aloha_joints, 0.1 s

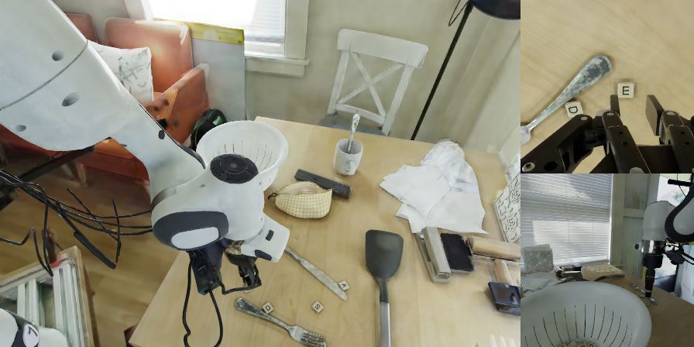R joints 8 14 -14 -147 9 160 -5, 444 -55 58, 0 0 -100, 13 99 0, 30. Camera 328 -348 688, 35 63 -70, 87 -50 -2
[0.147, 0.251, -0.244, -2.560, 0.158, 2.795, -0.090, 0.35]

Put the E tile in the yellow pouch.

[0.126, 0.315, -0.215, -2.545, 0.196, 2.838, -0.120, 0.35]
